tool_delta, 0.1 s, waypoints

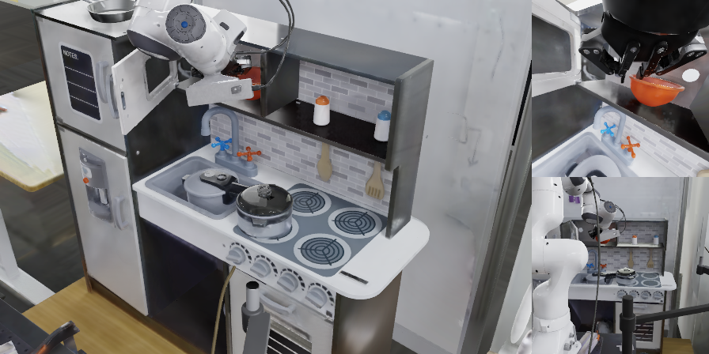R -85 520 1309, 15 59 80, 98 -16 -6, 31. Camera 778, 0 52 86, 100 0 0

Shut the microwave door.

R498498477500501501499
